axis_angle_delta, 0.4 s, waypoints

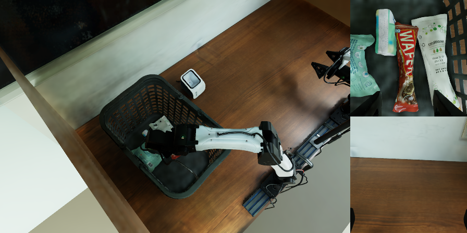R 243 -263 170, 99 -6 -11, -5 -100 5, 100. L 392 544 162, 48 -11 -87, 3 -99 14, 49. Camera 121 720 1011, 35 -28 -89, -64 -77 -1

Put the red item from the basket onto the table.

right position: 0.0 0.0 0.0
left position: 0.1 -0.2 -4.0; rotation: -0.17 0.98 -0.14 4.3; gripper: 4.8
